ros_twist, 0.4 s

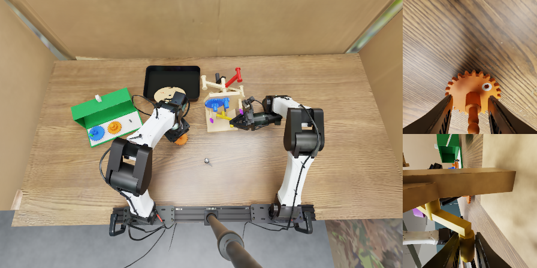R 368 -95 64, -7 97 -23, 1 -23 -97, 15. L 323 140 45, 0 0 -100, 64 -76 0, 37. Camera 33 34 893, 33 1 -94, -1 -100 -1

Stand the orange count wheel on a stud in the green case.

right_twist: {linear: {x: 0.000, y: 0.000, z: 0.000}, angular: {x: 0.00, y: 0.00, z: 0.00}}
right_gripper: {position: 0.000}
left_twist: {linear: {x: 0.001, y: -0.001, z: 0.002}, angular: {x: 0.00, y: 0.00, z: 0.00}}
left_gripper: {position: 0.038}
